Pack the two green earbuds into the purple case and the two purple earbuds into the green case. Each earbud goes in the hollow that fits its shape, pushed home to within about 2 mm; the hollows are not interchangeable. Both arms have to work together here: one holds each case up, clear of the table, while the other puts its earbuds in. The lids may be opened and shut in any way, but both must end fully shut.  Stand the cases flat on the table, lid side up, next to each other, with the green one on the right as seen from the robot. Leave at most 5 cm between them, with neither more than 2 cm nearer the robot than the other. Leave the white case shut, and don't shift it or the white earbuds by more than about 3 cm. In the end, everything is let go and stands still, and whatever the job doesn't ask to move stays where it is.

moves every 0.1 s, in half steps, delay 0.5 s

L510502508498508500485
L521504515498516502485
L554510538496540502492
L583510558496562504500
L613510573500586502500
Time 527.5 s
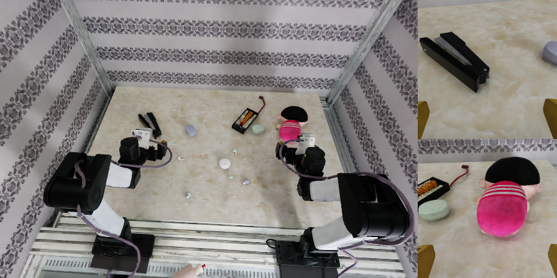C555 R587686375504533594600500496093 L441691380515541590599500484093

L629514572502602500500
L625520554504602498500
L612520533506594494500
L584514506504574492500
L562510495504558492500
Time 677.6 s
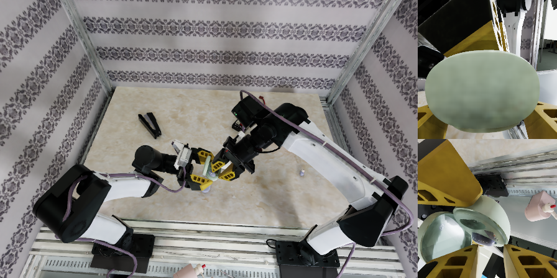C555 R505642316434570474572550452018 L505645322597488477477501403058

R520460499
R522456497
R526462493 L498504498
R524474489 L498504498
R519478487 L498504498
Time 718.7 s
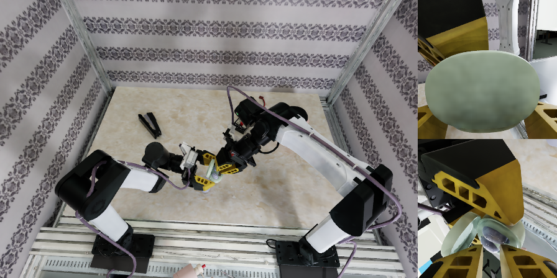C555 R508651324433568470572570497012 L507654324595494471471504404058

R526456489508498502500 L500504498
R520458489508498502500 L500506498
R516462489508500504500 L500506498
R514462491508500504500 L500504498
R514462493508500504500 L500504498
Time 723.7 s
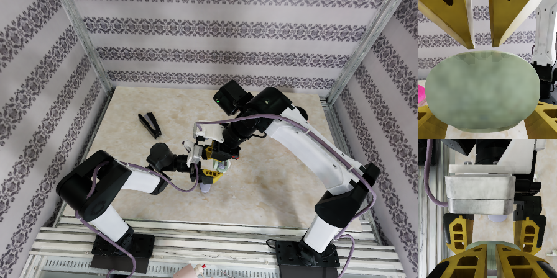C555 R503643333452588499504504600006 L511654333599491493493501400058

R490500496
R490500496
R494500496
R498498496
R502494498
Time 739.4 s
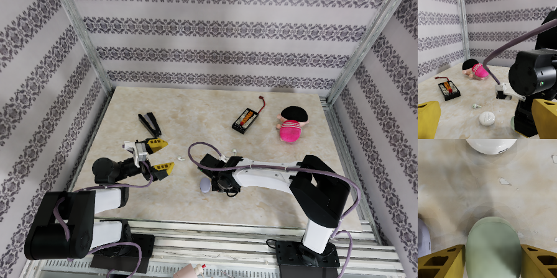C555 R517706336502595531600499497042 L469653341593491536536501407074

R498504498
R498504498
R498504498
R500504498
R500504498
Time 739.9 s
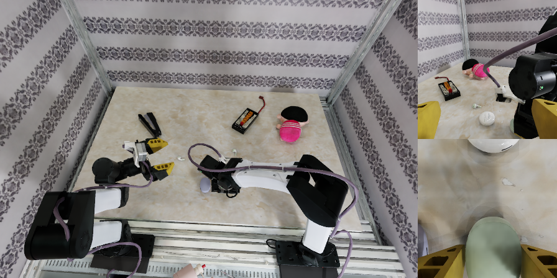C555 R517708337501595531600499497042 L469653341593491536536501407074

R500504498
R500504498
R500504498
R500504498
R500504498
R500504498
R500504498
R500504498
R500504498498500498514
R500502498498500498512
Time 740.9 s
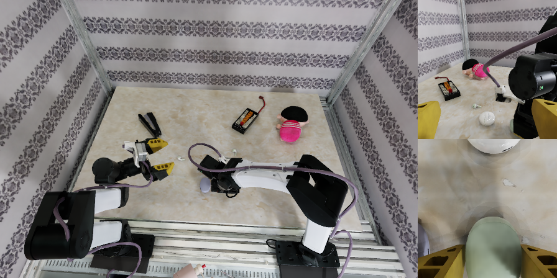C555 R517708337501595532600500497042 L469653341593491536536501407074

R500498498500500500508
R496482500
R496468500
R496454500
R494432500
R492410498
R490386498504500506500
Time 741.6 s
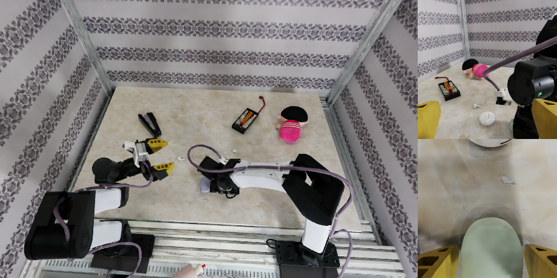C555 R517710336503595530600498496053 L469653341593491536536501407074

R490372498504500508500
R503370484
R517372469
R526384457
R528390453
R526410463
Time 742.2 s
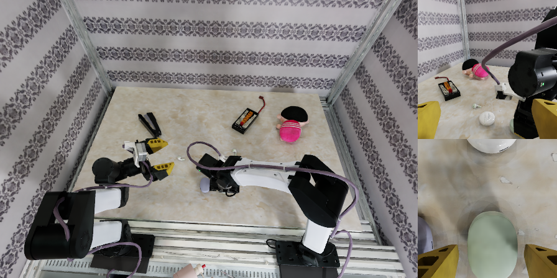C555 R516704336503595530600499496053 L469653341593491536536501407074

R523424471
R517442485
R512450491
R508452498
R506450500506500504500
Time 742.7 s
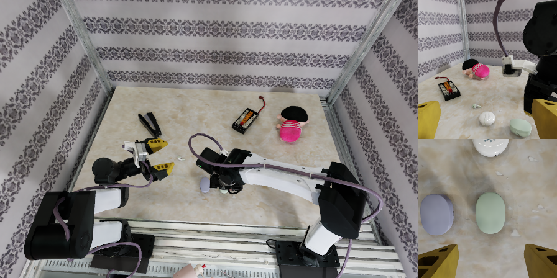C555 R517688331501595531600500497053 L469653341593491536536501407074

R504450500506500506500
R502450500506500506500
R502458502506500506500
R504474500
R506492500
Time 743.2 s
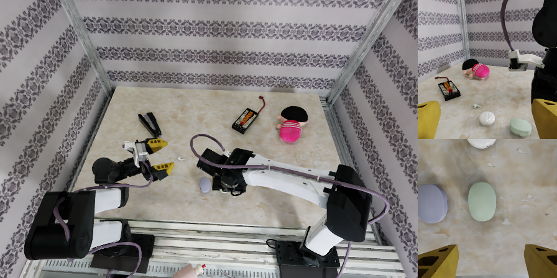C555 R519685328503596529600498496053 L469653341593491536536501407074

R504502502
R502502504
R500502504
R500502504
hold
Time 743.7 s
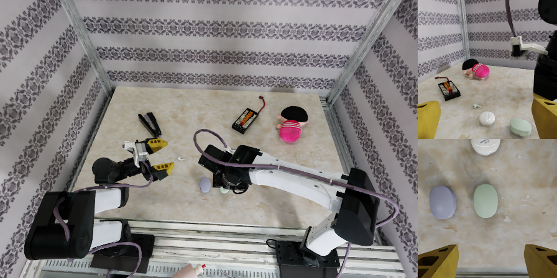C555 R519679328500595531600501496053 L469653341593491536536501407074

hold
hold
hold
hold
hold
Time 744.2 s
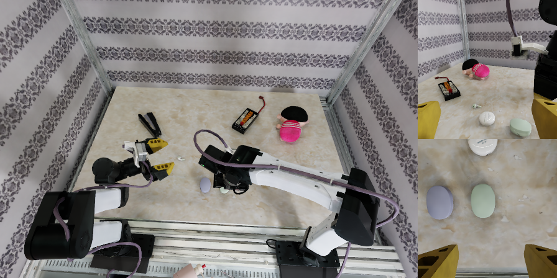C555 R519679328501595531600500496053 L469653341593491536536501407074

hold
hold
hold
hold
hold
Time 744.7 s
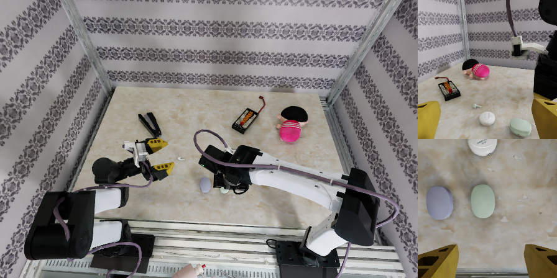C555 R519679328501595531600500496053 L469653341593491536536501407074

hold
hold
hold
hold
hold
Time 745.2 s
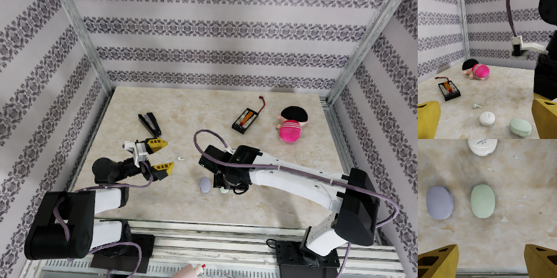C555 R519679328501595531600500496053 L469653341593491536536501407074

done
